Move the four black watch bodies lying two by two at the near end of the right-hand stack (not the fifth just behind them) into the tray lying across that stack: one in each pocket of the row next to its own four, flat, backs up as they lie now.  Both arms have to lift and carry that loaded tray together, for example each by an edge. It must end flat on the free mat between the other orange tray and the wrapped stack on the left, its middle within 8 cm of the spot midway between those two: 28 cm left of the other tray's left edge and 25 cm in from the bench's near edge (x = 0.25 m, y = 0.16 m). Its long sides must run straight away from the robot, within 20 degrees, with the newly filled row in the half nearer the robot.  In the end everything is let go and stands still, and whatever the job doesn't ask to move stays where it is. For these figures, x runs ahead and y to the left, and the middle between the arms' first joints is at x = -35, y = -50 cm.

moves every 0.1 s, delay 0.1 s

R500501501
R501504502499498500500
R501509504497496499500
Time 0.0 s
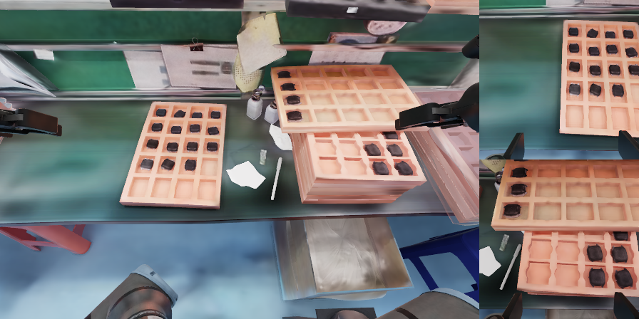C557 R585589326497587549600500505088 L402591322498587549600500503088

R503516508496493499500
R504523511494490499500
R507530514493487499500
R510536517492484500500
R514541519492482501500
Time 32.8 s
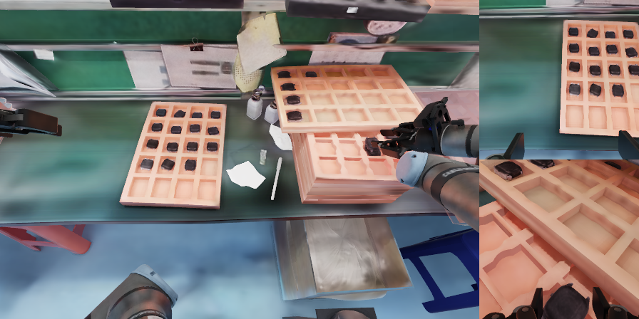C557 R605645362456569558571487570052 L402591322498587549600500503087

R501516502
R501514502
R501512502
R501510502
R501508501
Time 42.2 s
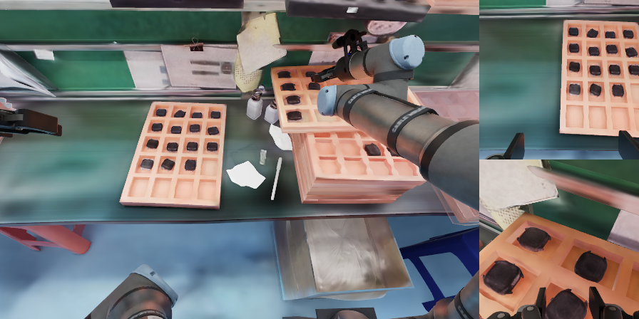C557 R569636426464570562587500550045 L402591322498587549600500503087

hold
R506501495499499500500
R521501482498497499500
R541502461497493497500
R563502435496490496500
R579502410495486496500
R565502423496488497500
R569502407497486498500
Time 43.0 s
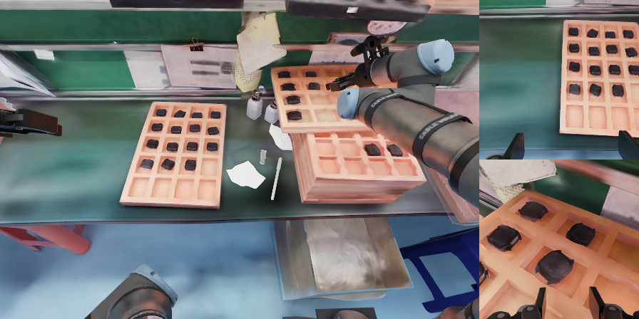C557 R585636410461573556582499558045 L402591322498587549600500503087

R567501393498485500500
R552501412499488501500
R551499400500488502500
R544498396502488504500
R539498393503489504500
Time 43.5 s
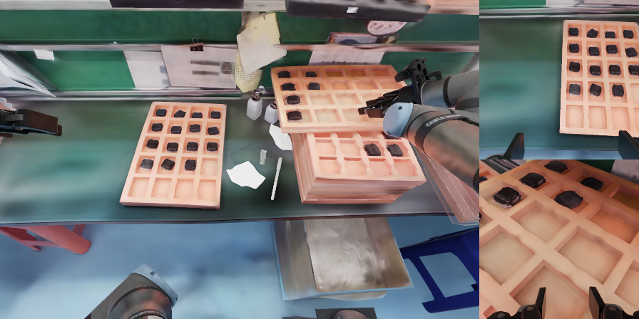C557 R602636381454574550573500568045 L402591322498587549600500503087

R531497401504490505500
R522498422503493504500
R513499448503495503500
R507500469502497502500
R503500484
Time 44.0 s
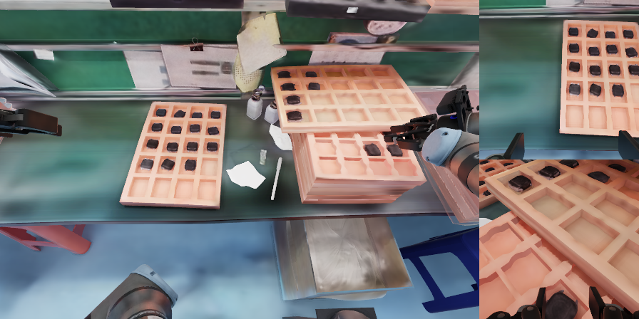C557 R610635357447570548567500574045 L402591322498587549600500503087

R501501492
R500501496
R500501497
R500501498
hold
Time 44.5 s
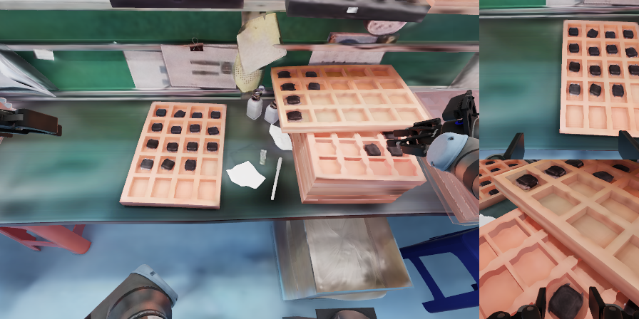C557 R610635355446570548566500575045 L402591322498587549600500503087

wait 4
R498505503
R496510505
R495516507
R494520508
R494519507
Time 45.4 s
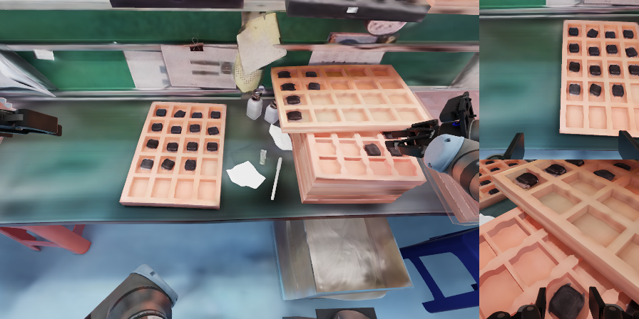C557 R609638356446569548566500575045 L402591322498587549600500503087

R494519507
R493520508
R493521508
R493522509
R494519507
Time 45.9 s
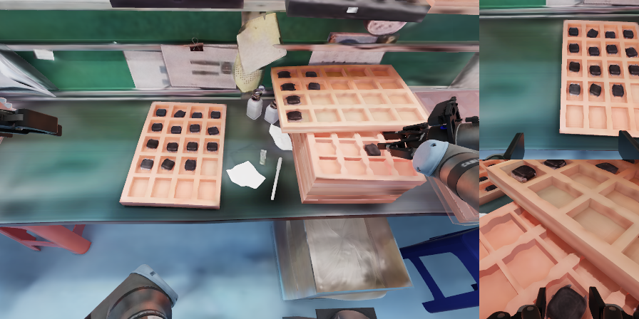C557 R607644358446569548566500575045 L402591322498587549600500503087

R495519506
R495518505
R496518504
R497517503
R498516502
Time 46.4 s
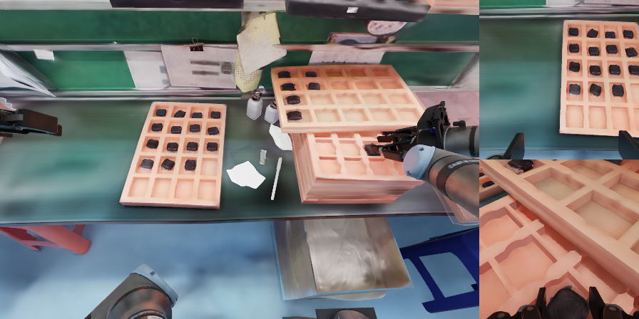C557 R606649360446569548566500575045 L402591322498587549600500503087

R499514501
R499513501
R499511500
R498508498
R496506497
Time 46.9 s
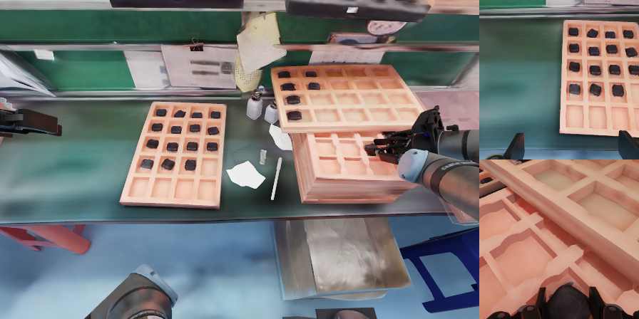C557 R605653360446569548566500575045 L402591322498587549600500503087

R496504496
R496502496
R498502498
R501502501
R501502502
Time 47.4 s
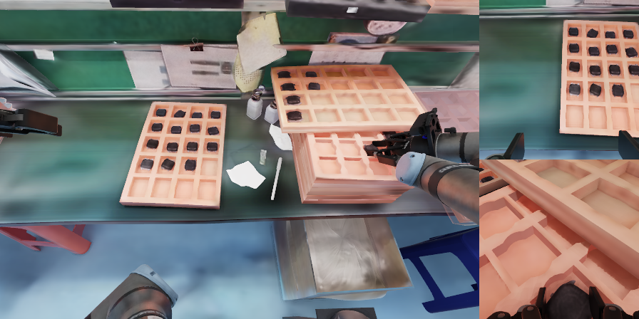C557 R604653359446569548566500575045 L402591322498587549600500503087

R502503502
R501504502
R501503501
R501503501499500500460
R501502500499500500460
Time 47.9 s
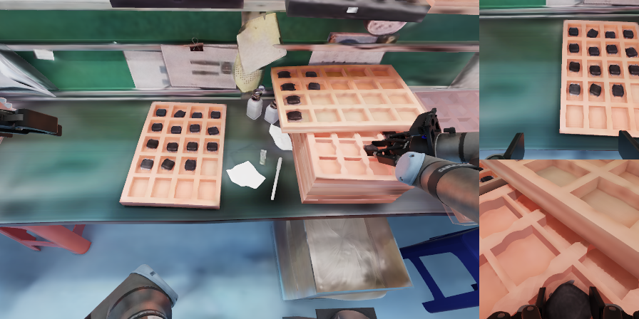C557 R605654360446569548566500575045 L402591322498587549600500503087

R501502500499500500460
hold
R501498501500500500460
R501496501500500500460
R501490501500500500460
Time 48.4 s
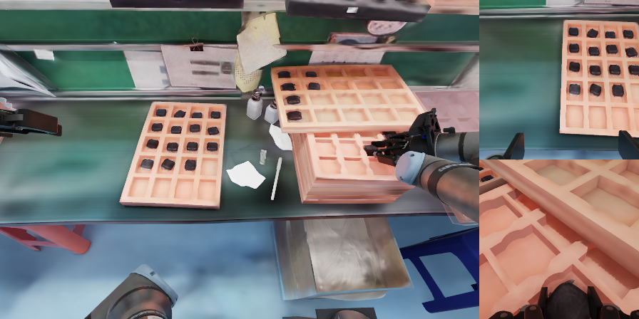C557 R605654359446570547566500575042 L402591322498587549600500503087

R500485500
R500479500
R500476500
R500475501
R500474501
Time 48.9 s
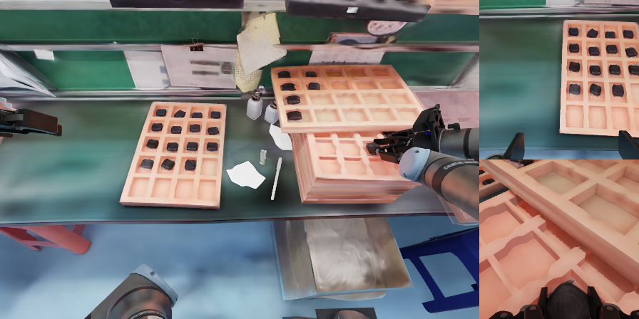C557 R605649359446570547566501575042 L402591322498587549600500503087

R500474501
R500477501
R499477500
R499477500
R499476500
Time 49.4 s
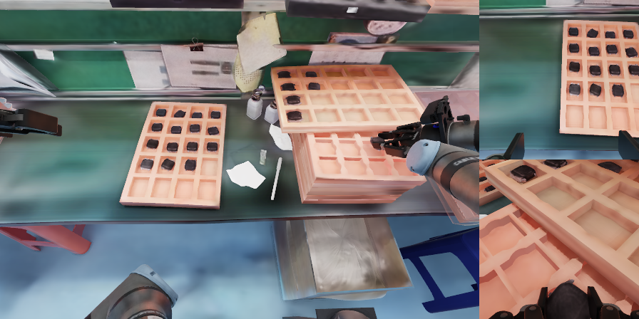C557 R605643360446570547566501575042 L402591322498587549600500503087

R499475501
R499474501
R500477501
R500483501
R500489500
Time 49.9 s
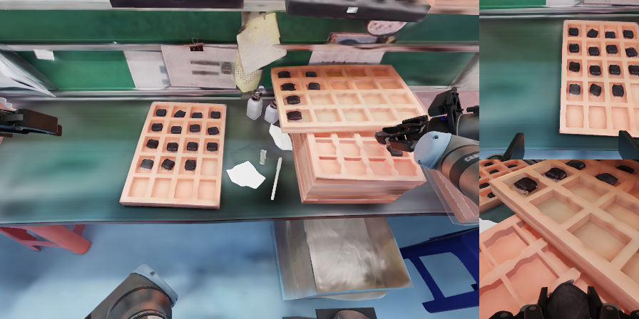C557 R605636360446570547566501575042 L402591322498587549600500503087

R500493500
R499496500
R500497500
R500498500
R500498501
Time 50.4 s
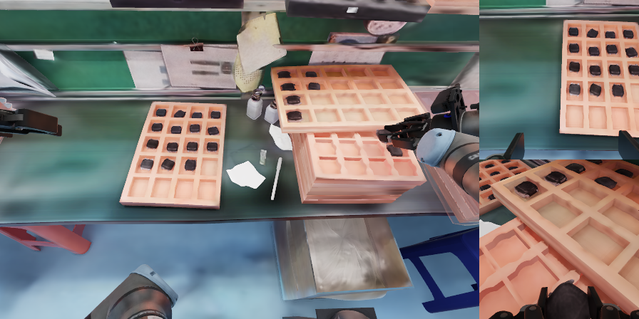C557 R605634360446570547566501575042 L402591322498587549600500503087

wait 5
R497501505500501499490
R490502520499503498490
R479504541498506497490
R465506565497509496490
R449506585497513497490
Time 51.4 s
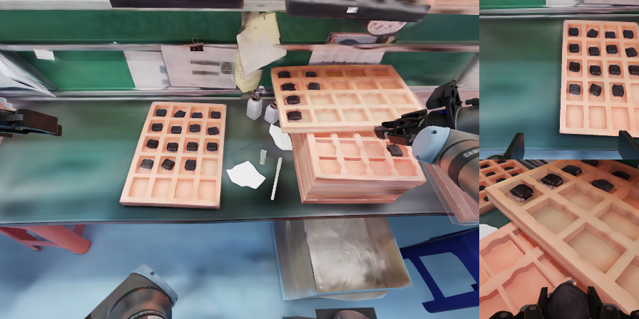C557 R602634366449571548569500573042 L402591322498587549600500503087

R433504599498516498490
R421501604500518500490
R435499580501514500490
R432497573502514502490
R436496562503513503490
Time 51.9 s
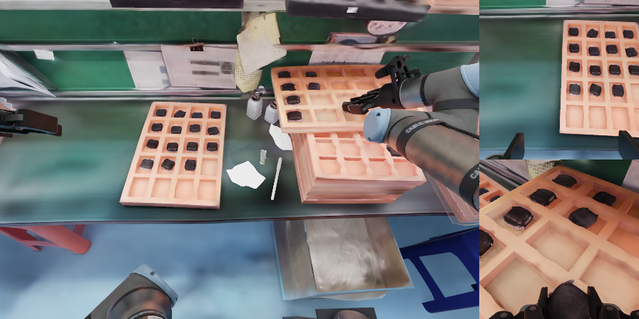C557 R583635394458572555579499561042 L402591322498587549600500503087

R446496549503511503490
R461498534502508503490
R476499521502505502490
R487500511
R494501505
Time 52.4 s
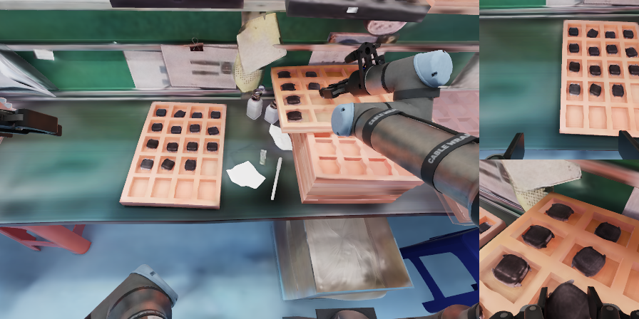C557 R570634405461570560584500554042 L402591322498587549600500503087

R497501503
R499502501
hold
hold
hold
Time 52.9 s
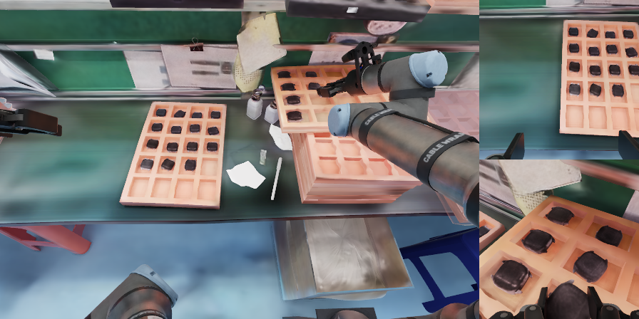C557 R569634406462569561585500553042 L402591322498587549600500503087

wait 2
R500506499
R500512500
R500517500
R500516500
R500517500
R500517500
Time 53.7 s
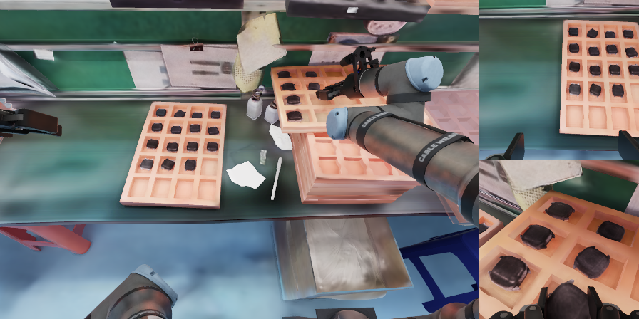C557 R569638406462570561585500553042 L402591322498587549600500503087

R500517500
R500516500
R500513500
R500511500
R500508500500500500514
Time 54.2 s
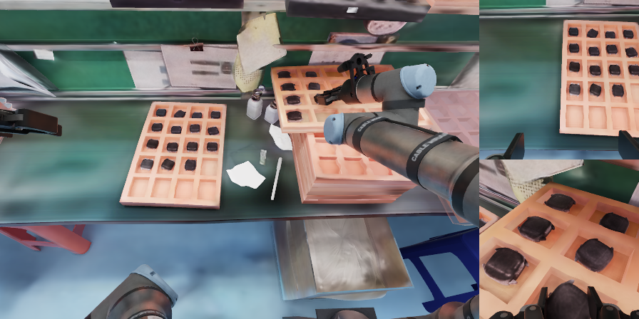C557 R569642406462570561585500553042 L402591322498587549600500503087

R500505500
R500503500
R500502500
hold
R500500500500500500489
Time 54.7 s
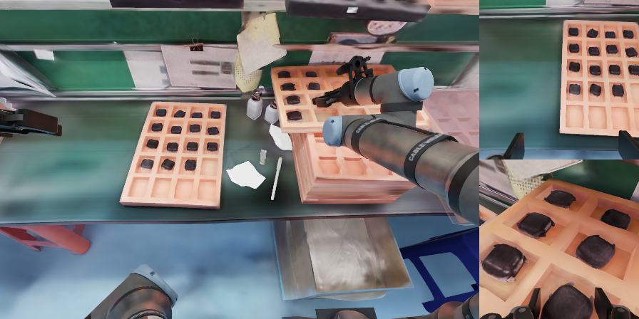C557 R569644406462570561585500553056 L402591322498587549600500503087

R500499500500500500489
R500499500500500500489
R500496500
R500494500
R500489500
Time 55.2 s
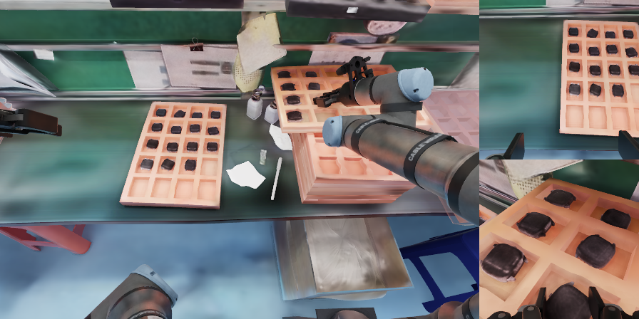C557 R569644406462570561585500553045 L402591322498587549600500503087

R500483500
R500479501
R500476501
R500475501
R500474500
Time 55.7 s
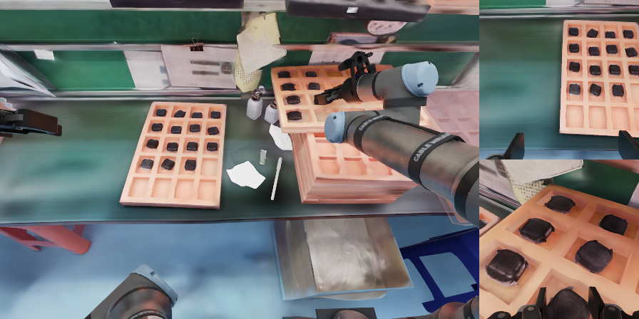C557 R569639406462570561585500553045 L402591322498587549600500503087

R500473500
R500475500
R500481500
R500486500
R500491500
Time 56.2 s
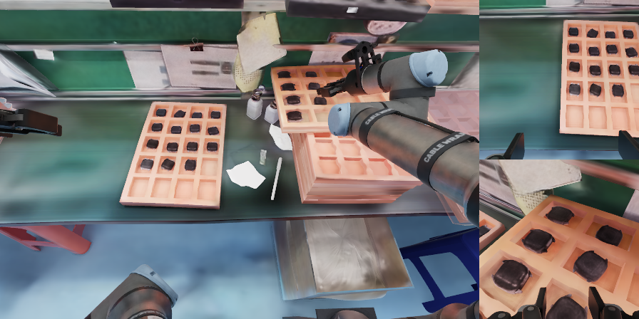C557 R569633406462570561585500553045 L402591322498587549600500503087

R500494500
R500496501
R500497501
R500498501
hold
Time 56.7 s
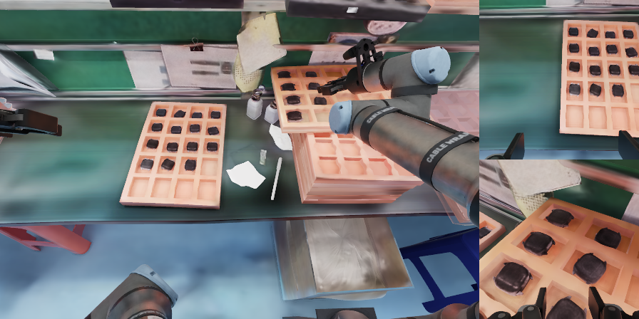C557 R569632406462570561585500553045 L402591322498587549600500503087

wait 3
R505501498499499499500
R516503493498498498500
R534507484497496497500
R554510474496493496500
R572513461496491495500
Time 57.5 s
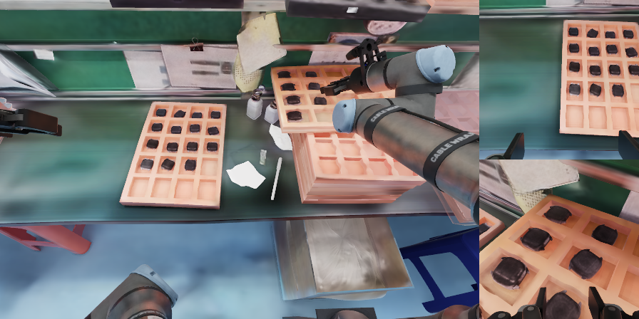C557 R574632404462571559583499555045 L402591322498587549600500503087

R587515448495489495500
R596514436495487496500
R599512426496486498500
R598508419497486501500
R592504414499487503500
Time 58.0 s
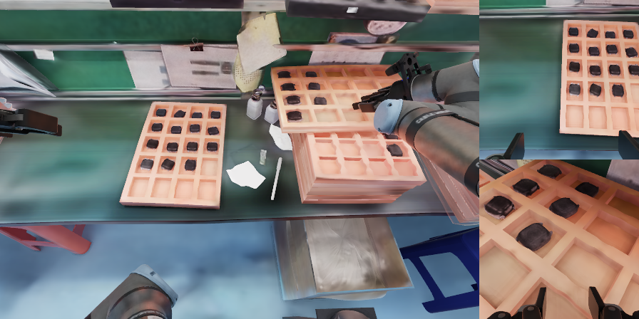C557 R602636387458576550576498566045 L402591322498587549600500503087

R583500414501489505500
R572496418503491506500
R560494426505492506500
R547494438505494506500
R533495454505496504500
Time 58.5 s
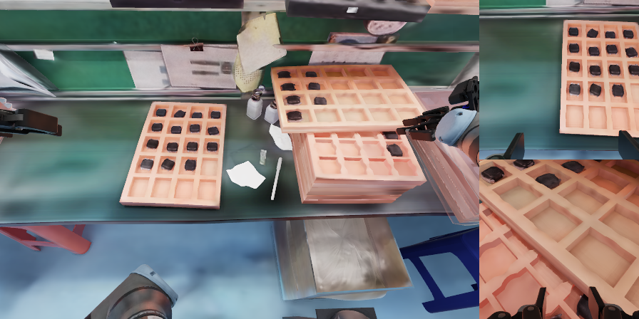C557 R625635362449572547568500573045 L402591322498587549600500503087

R520497470503498503500
R511498483
R505500491
R502500495
R501501497
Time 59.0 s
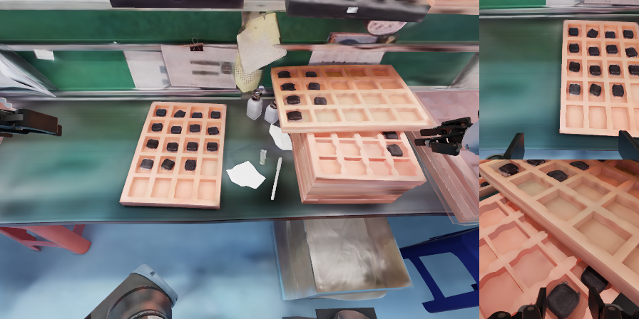C557 R630634355447570548567500574045 L402591322498587549600500503087

hold
hold
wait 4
R497505503
R495510504
R493515506
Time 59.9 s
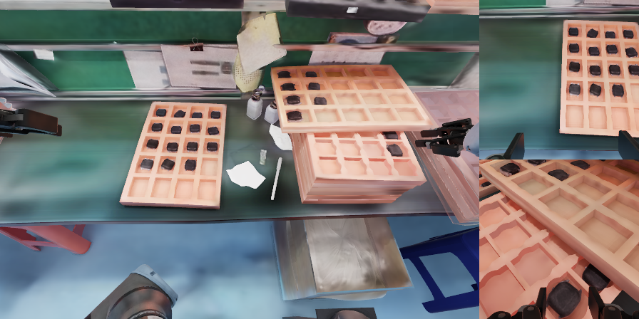C557 R629635355447570548567500574045 L402591322498587549600500503087

R492520507
R492521507
R492522507
R492522507
R492523507
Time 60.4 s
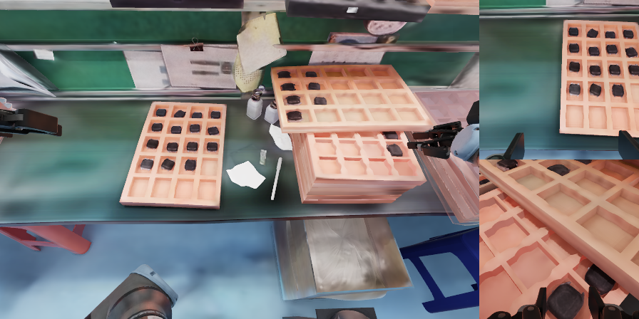C557 R627640357446570548567500574045 L402591322498587549600500503087

R492523508
R492522508
R493521507
R494521505
R495519504
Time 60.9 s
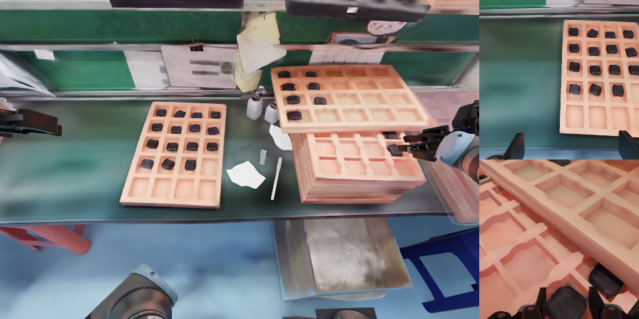C557 R625647359446570548567500574045 L402591322498587549600500503087

R496518503
R498516502
R499514502
R500513502
R500512502
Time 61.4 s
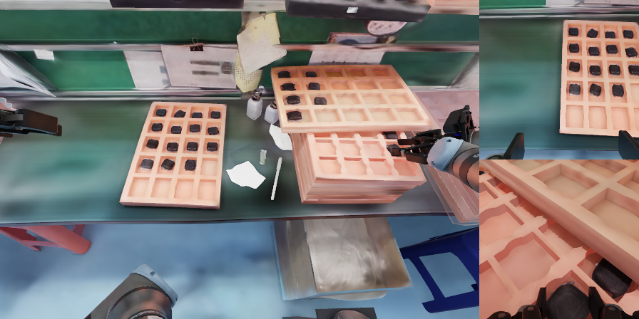C557 R624652359446570548567500574045 L402591322498587549600500503087

R501509502
R502506503
R502504503
R502502503
R501501502
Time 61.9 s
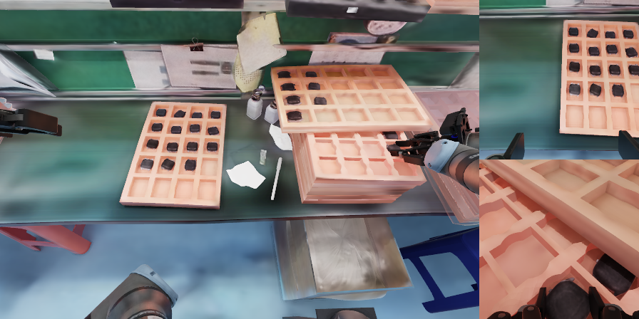C557 R624654360446570548567501574045 L402591322498587549600500503087

R500501500
hold
R499502499
R499503499
R500502500
R500502500500500500460
R500501501500500500460
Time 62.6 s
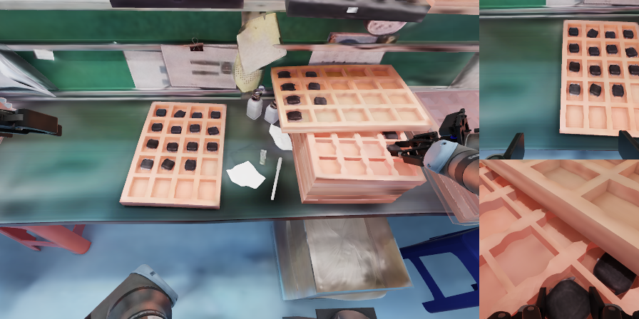C557 R624654360446570548567500574045 L402591322498587549600500503087

R500501501500500500460
hold
R500498501500500500460
R500496500500500500460
R500490500500500500460
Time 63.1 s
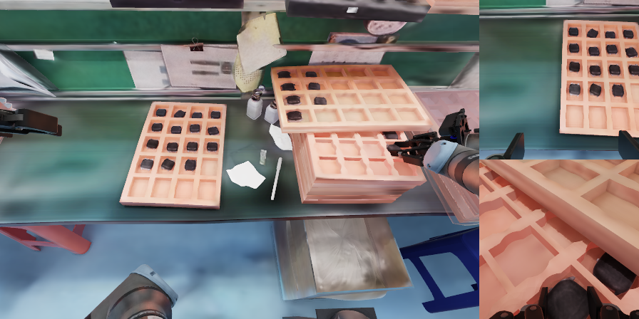C557 R624654360446570548567500574041 L402591322498587549600500503087

R500485500
R500479500
R500476501
R500474501
R500474501
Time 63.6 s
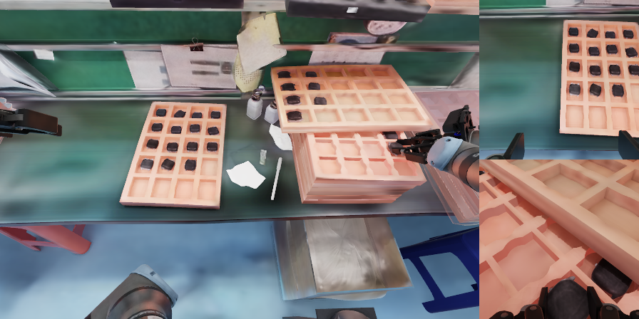C557 R624650360446570548567501574041 L402591322498587549600500503087

R500473500
R500473500
R500478500
R500477500
R500477500
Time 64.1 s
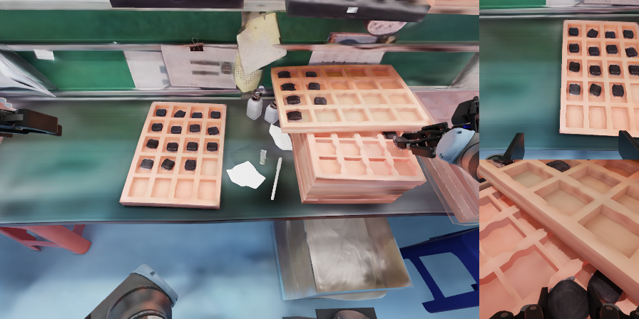C557 R624643360446570548567501574041 L402591322498587549600500503087

R500475500
R500474500
R500473500
R500473500
R500478500
